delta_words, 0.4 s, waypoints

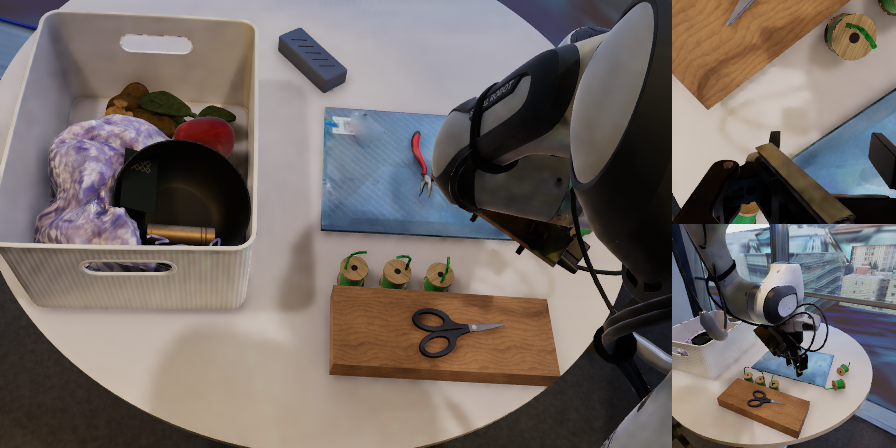R 310 747 510, 4 100 9, -79 -2 61, 64. Camera 847, 10 83 55, 99 -13 0

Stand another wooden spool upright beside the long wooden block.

R right 133 down 16 away 56 tipaway 6 cw 15 tipright 8 close 1
